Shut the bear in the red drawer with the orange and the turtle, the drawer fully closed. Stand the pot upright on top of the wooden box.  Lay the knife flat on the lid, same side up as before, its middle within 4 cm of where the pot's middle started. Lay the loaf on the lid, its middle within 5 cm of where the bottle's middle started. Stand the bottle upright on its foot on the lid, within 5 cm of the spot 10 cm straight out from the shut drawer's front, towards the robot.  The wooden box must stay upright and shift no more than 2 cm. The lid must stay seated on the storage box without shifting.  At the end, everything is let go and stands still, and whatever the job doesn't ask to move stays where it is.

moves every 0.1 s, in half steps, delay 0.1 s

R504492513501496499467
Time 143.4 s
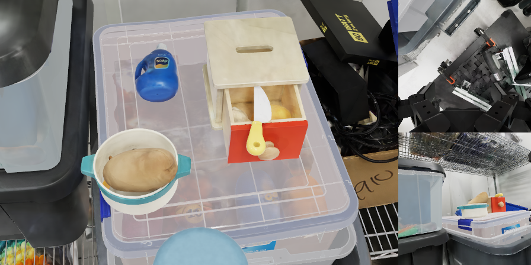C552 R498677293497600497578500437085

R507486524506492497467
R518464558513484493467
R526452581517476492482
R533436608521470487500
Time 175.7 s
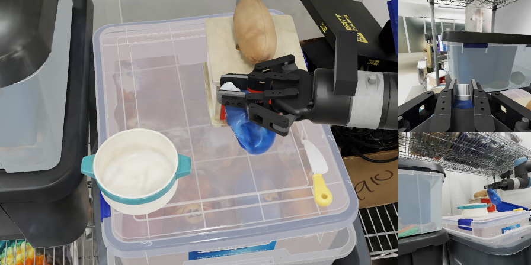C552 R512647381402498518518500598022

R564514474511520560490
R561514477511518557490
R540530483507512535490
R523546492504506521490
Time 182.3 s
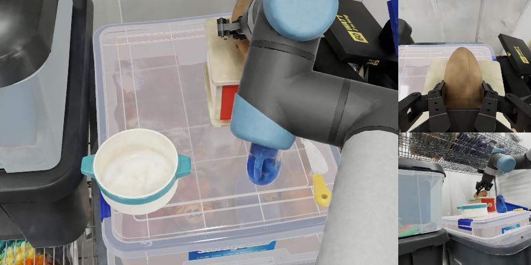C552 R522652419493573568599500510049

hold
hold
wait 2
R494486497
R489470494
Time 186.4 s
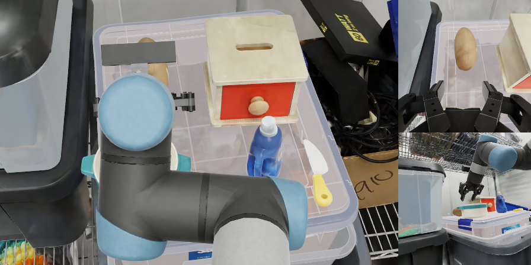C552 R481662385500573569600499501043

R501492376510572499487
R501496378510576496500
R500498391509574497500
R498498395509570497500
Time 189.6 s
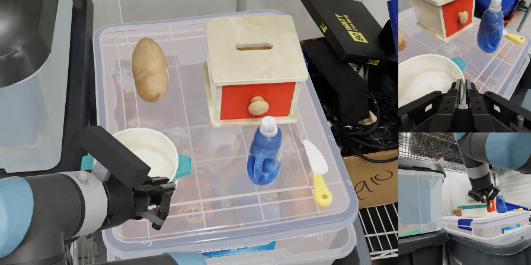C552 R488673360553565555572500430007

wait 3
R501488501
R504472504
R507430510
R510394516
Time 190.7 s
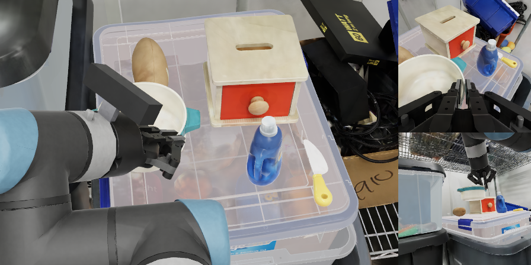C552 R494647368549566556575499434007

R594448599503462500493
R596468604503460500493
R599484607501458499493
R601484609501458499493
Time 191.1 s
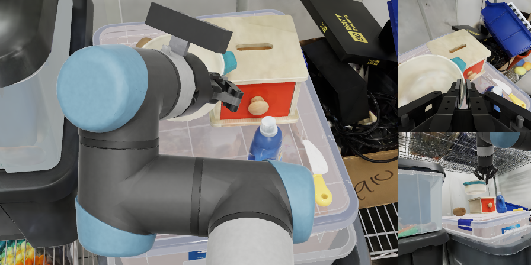C552 R509641384536566566588500452007

R601484606501458499493
R598486606501460501493
R587496591501470501493
R574508579501480501493
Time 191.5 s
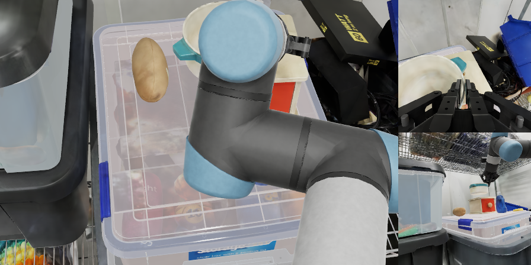C552 R526640403518566573597500476007

R553520554501492499493
R542524543
R524522524
R517518514
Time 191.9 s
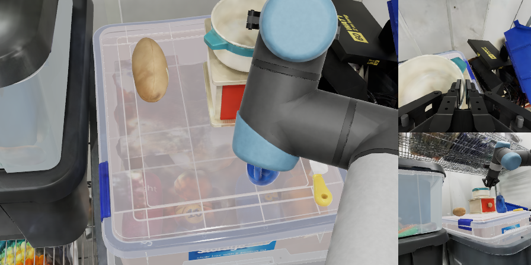C552 R536645414514566574598500482007

R507506504
R504502501
hold
hold
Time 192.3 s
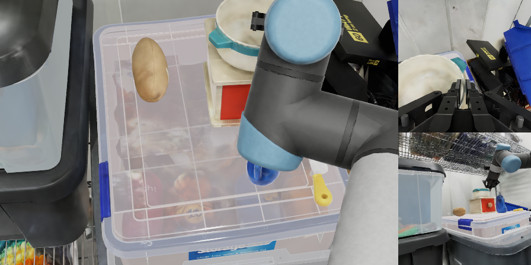C552 R536645414514566574598500482007

R503502500500500500523
R503500500500500500523
R500486489500500500523
R497470477500500500513
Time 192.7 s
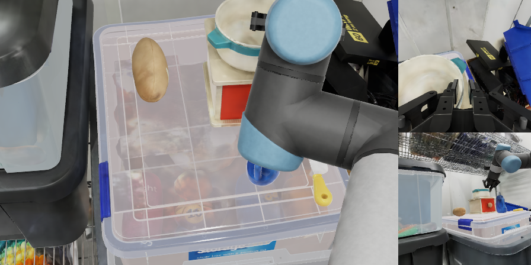C552 R537646414514566574598500482029

R492450446499500501500
R489438424497500500500
R493460381487500501518
R497486357480498503518
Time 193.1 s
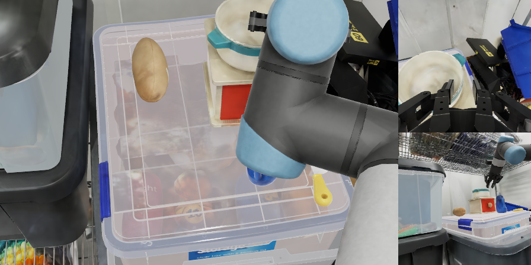C552 R535638402513568572598500482030

R519526347466496505518
R534544358459494507506
R545576375455490505500
R542594386458486505500
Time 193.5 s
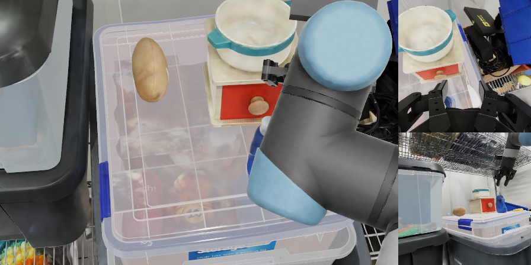C552 R539645379509582556599500484048

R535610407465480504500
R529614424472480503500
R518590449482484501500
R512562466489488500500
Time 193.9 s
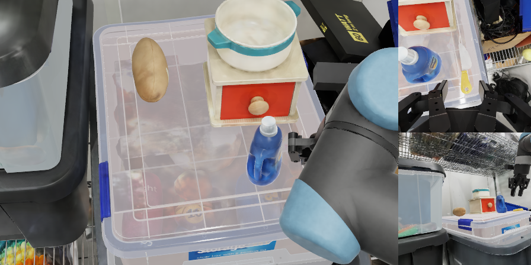C552 R545665363501593537600500496048

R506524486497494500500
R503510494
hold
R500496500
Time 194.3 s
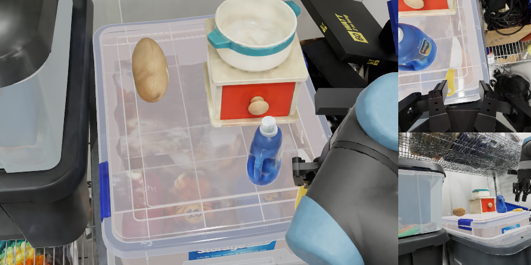C552 R546671360500594534600500500048

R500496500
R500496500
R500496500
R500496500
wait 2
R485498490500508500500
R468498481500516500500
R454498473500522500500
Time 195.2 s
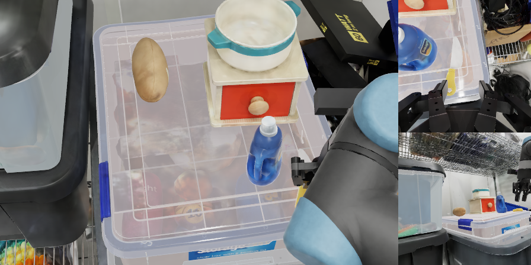C552 R544671358501594534600501495048

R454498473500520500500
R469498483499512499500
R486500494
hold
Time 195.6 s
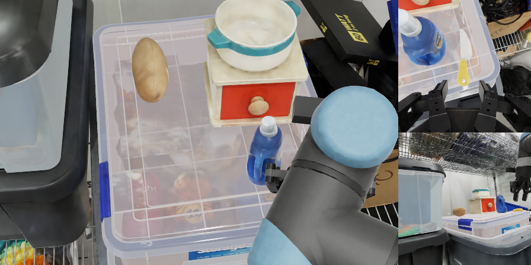C552 R538670355505594534599500486048

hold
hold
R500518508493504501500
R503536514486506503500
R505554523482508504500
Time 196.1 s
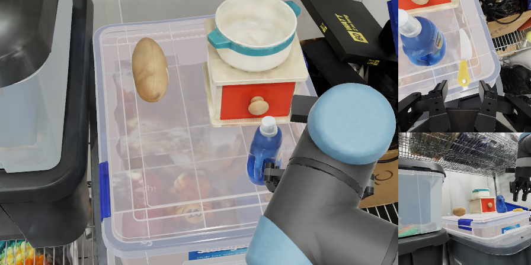C552 R538673356505595530599500484048

R507560524480508503500
R504552521486506503500
R501542516490504501500
R500524508
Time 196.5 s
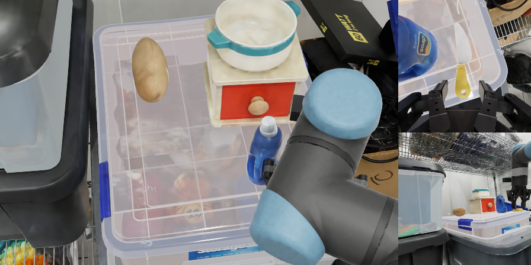C552 R539682359504598521598500480048

R500514506
R501502501500500500460
R500498500500500500460
R500498500500500500460
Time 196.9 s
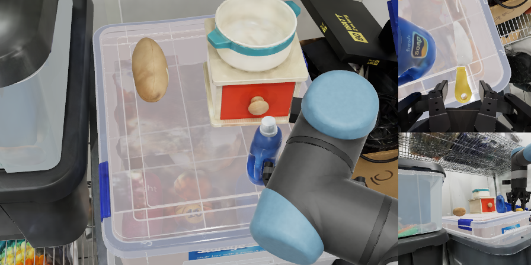C552 R539683360504598520598500480033

R500500500500500500467
R501500501500500500475
R500500500500500500475
R499482499503500500475
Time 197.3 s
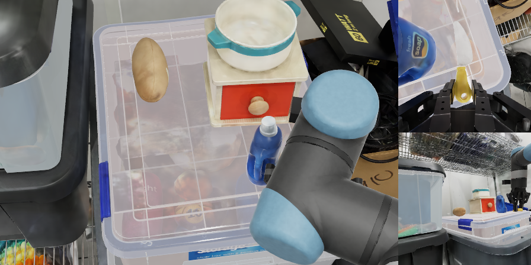C552 R539683360504598520598500480025

R497464497506500500490
R492412494514500497490
R487376493521498496490
R469354488527482496490
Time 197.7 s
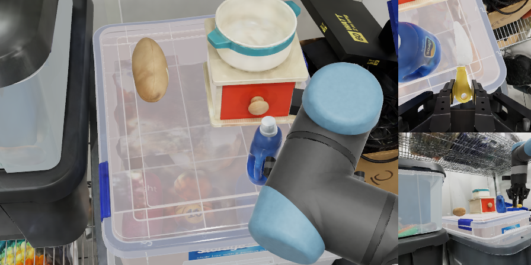C552 R538671359505596527598500480025

R455360488528468497490
R421402488524440499490
R397440489520422500490
R369500497504422496490
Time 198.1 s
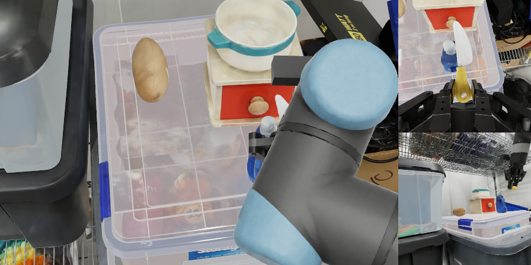C552 R526653357494591541599501512025

R357532506492434491490
R351564514479454484490
R357572517475462483490
R374582517476472484490
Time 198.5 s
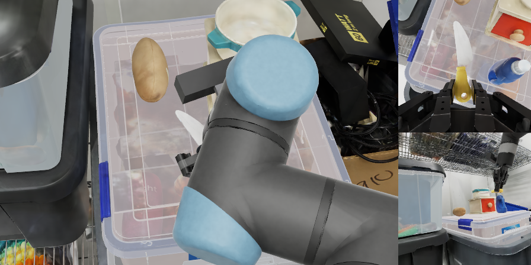C552 R500661359489595530589496545025

R388586514479474487490
R428590509489484491490
R458592505494492494490
R487572501
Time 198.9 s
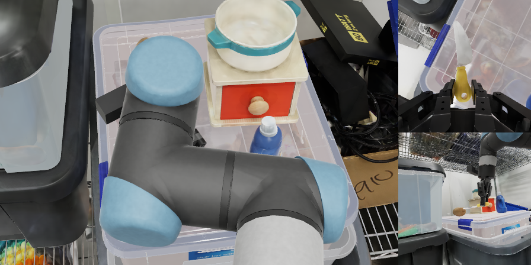C552 R485677361492598520583495556025

R494552500
R497524500
R500514500
R500504500499500501519
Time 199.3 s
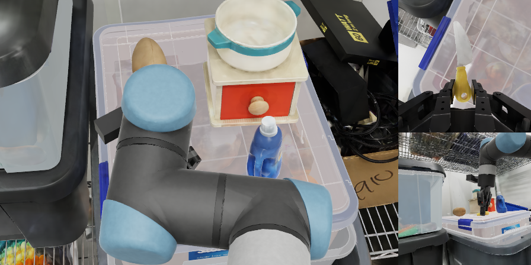C552 R484683361492598520583495556025

R500502500499500501519
R500502500500500500519
R500502500500500500513
hold
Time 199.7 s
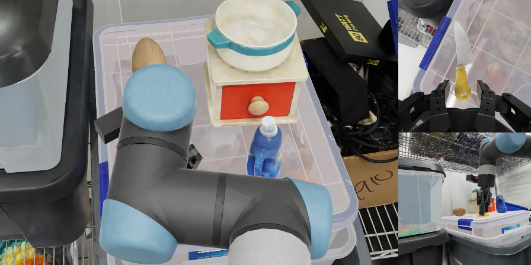C552 R484683361492598520583495556044

hold
hold
hold
R503480497
R504460493
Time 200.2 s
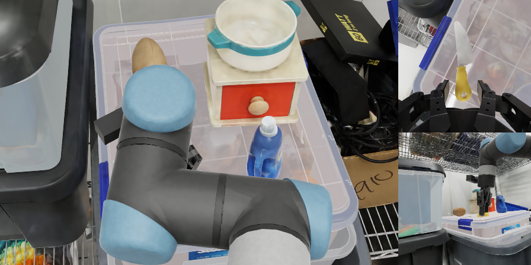C552 R484683361492598519583496556044

R510424470513516507500
R516402451524534513500
R521398429539554520500
R522408425545562523500
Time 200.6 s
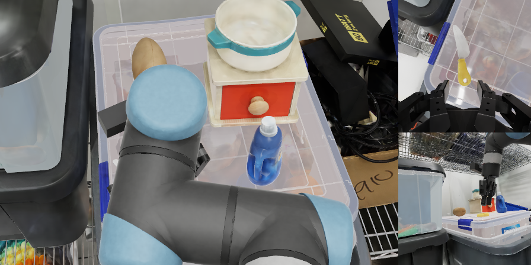C552 R486668354490594532591496540044

R518436438539552520500
R513452456527538513500
R506478480511516506500
R503490489506508503500
